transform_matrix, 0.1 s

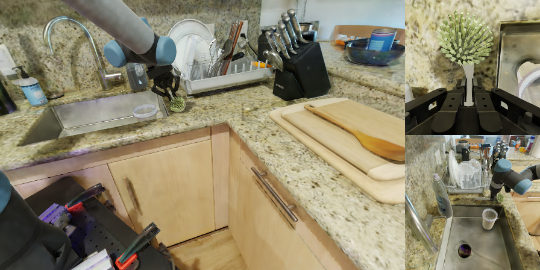R 617 176 191, 23 -16 -96, -78 56 -29, 7. Camera 64 -405 509, 66 52 -54, 59 -81 -6
matrix: -0.586 -0.776 0.235 0.617 -0.810 0.563 -0.163 0.176 -0.006 -0.286 -0.958 0.191; gripper: 0.007

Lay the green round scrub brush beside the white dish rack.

matrix: -0.586 -0.779 0.225 0.616 -0.811 0.562 -0.164 0.176 0.002 -0.278 -0.961 0.183; gripper: 0.022
